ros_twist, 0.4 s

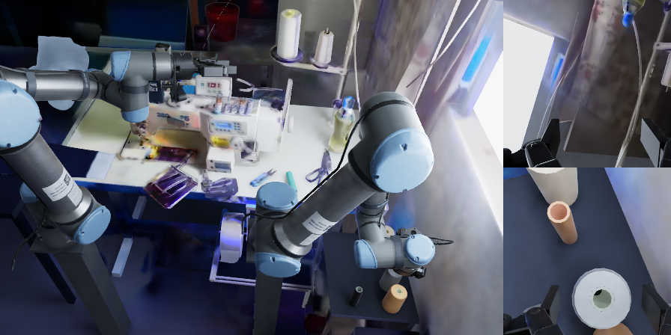R -35 -735 96, 35 -13 -93, -34 -94 1, 72. L 274 -184 632, 31 -94 -16, 89 34 -31, 70. Camera -722 -267 1242, 70 1 -71, 4 -100 2

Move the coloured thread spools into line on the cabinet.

right_twist: {linear: {x: 0.000, y: -0.001, z: 0.052}, angular: {x: 0.00, y: 0.00, z: 0.00}}
right_gripper: {position: 0.048}
left_twist: {linear: {x: 0.000, y: 0.000, z: 0.000}, angular: {x: 0.00, y: 0.00, z: 0.00}}
left_gripper: {position: 0.070}
